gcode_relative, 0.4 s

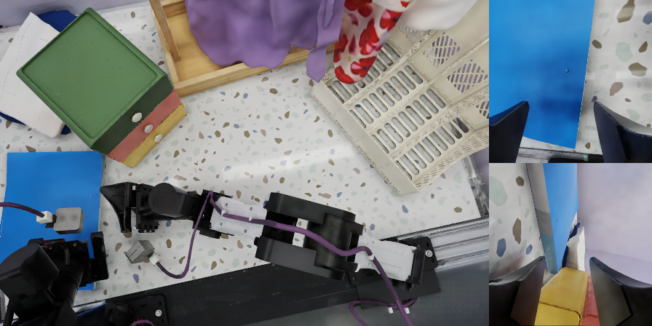R 266 271 52, 15 96 -24, 7 23 97, 53. L 153 353 56, 53 16 -83, -9 -97 -24, 74. Camera 147 -4 758, 18 -3 -98, -21 -98 0

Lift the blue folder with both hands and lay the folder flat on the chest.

T1 G91 G1 X-1.2 Y1.3 Z0.8 A-0.1 B0.0 C-0.1 S53.6
T2 G91 G1 X0.0 Y0.0 Z0.0 A0.0 B0.0 C0.0 S74.4
